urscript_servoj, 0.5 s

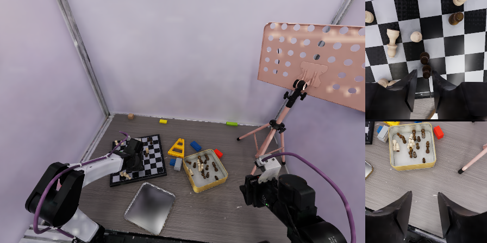R joints 18 35 59 -55 -2 -1, 183 -239 266, 80 29 -52, 34 -94 0, 45. L joints -17 91 50 -19 -16 -24, 333 236 39, 53 12 -84, 20 -98 -2, 26. Camera -89 -22 828, 71 5 -71, 9 -100 3
servoj([0.3088, 0.6085, 1.0283, -0.9647, -0.0357, -0.0180]) # right
rq_move(123) # right
servoj([-0.2983, 1.5892, 0.8672, -0.3352, -0.2813, -0.4179]) # left
rq_move(178) # left

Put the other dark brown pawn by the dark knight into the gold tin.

rq_move(121) # right
servoj([-0.2998, 1.5878, 0.8726, -0.3288, -0.2718, -0.4144]) # left
rq_move(176) # left
